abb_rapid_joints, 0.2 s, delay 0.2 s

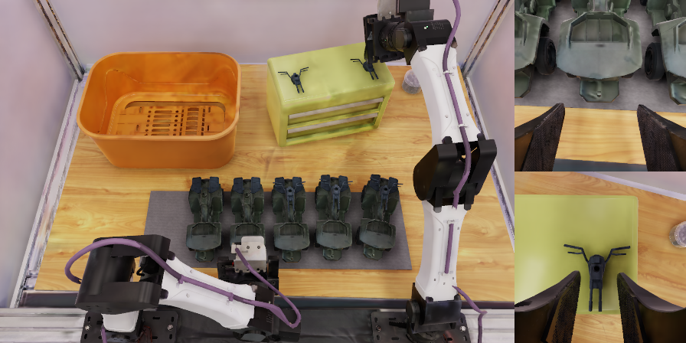R joints 5 128 139 -51 -6 -5, 569 -238 249, 74 17 -65, 23 -97 0, 34. L joints -94 101 51 -53 -65 -103, 123 54 62, 91 3 -41, 4 -100 -1, 68. Camera -183 21 969, 51 2 -86, 1 -100 -1
T_ROB_R: MoveAbsJ [5.5,127.7,139.0,-51.4,-6.2,-4.6], vmax, fine, tool0;
T_ROB_R: g_MoveTo 33.7;
T_ROB_L: MoveAbsJ [-93.8,100.6,51.4,-52.8,-65.5,-103.2], vmax, fine, tool0;
T_ROB_L: g_MoveTo 68.5;

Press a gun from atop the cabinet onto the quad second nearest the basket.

T_ROB_R: MoveAbsJ [5.5,127.9,138.9,-51.5,-6.5,-4.5], vmax, fine, tool0;
T_ROB_R: g_MoveTo 35.1;
T_ROB_L: g_MoveTo 68.6;
